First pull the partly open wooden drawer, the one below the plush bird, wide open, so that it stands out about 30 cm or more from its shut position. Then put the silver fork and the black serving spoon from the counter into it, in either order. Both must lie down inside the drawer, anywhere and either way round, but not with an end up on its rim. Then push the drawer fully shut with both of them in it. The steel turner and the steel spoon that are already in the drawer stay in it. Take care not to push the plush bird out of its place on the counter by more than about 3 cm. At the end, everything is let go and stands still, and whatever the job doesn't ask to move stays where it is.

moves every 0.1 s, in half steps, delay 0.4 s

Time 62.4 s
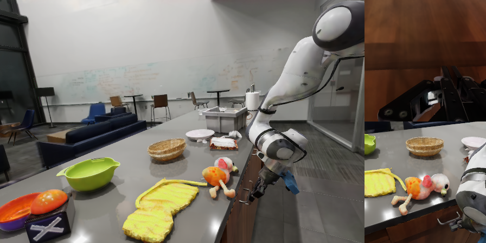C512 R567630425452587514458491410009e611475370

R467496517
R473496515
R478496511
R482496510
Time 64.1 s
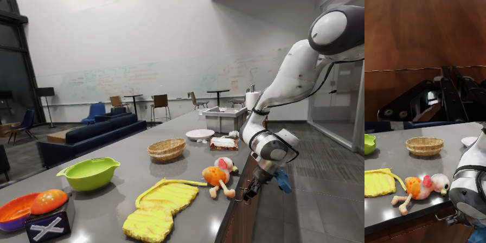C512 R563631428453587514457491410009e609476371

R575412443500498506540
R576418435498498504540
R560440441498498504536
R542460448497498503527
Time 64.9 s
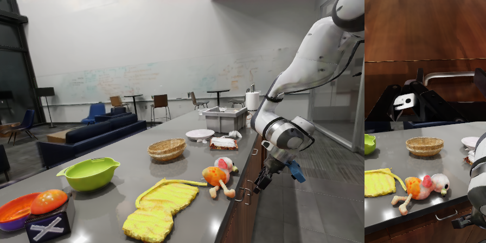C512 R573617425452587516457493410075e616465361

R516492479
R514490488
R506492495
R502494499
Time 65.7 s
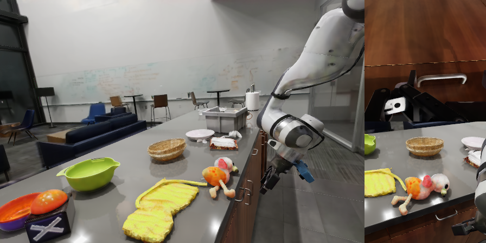C512 R576615420451586514457491410087e617462357

R497506503
R497506503
R498506504
R498506504
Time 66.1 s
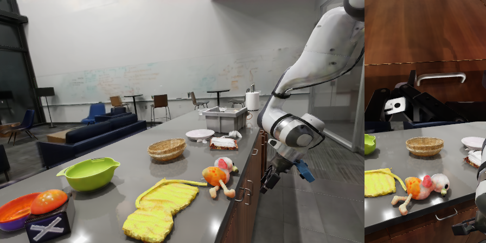C512 R576614420451586515457491410087e617462356

R498506504
R500506503
R501506504
R500504506
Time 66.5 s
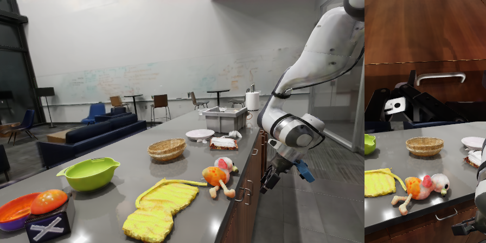C512 R576614420451586515457491410087e617462356

R500502506
R501502504
hold
hold
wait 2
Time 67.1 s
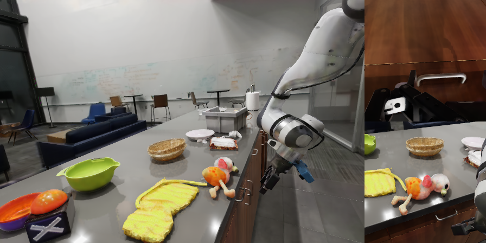C512 R576615420451586515457491410087e617462357

hold
hold
hold
hold
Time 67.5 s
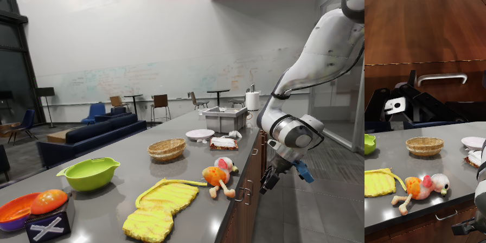C512 R576615420451586515457491410087e617462357

hold
hold
hold
hold
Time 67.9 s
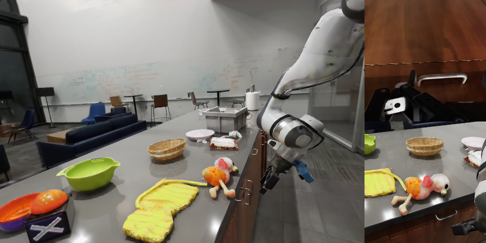C512 R576615420451586515457491410087e617462357

hold
hold
hold
hold
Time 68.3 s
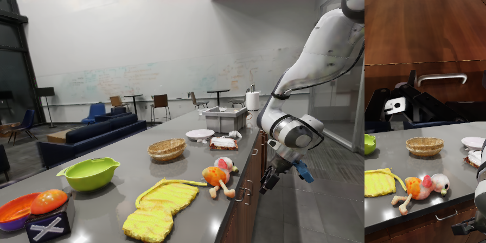C512 R576615420451586515457491410087e617462357

done
